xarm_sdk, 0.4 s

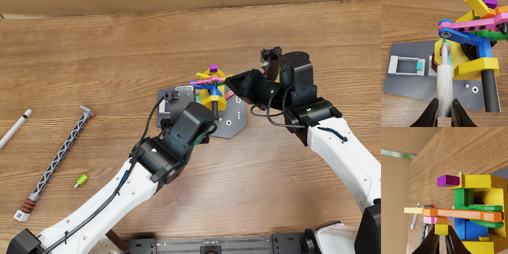R 385 -55 201, 52 71 -47, -2 -54 -84, 8. L 311 43 180, 70 -14 -70, -4 -99 16, 13. Camera 34 27 900, 33 2 -94, -4 -100 -4
right.set_servo_cartesian([384.8, -55.0, 201.4, -119.4, -15.4, -27.4])
right.set_gripper_position(74)
left.set_servo_cartesian([311.5, 42.7, 179.9, 167.1, -43.9, 6.7])
left.set_gripper_position(120)

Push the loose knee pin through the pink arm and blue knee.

right.set_servo_cartesian([384.6, -55.1, 201.2, -119.5, -15.4, -27.4])
right.set_gripper_position(0)
left.set_servo_cartesian([319.2, 40.5, 179.8, 167.2, -44.6, 8.0])
left.set_gripper_position(0)
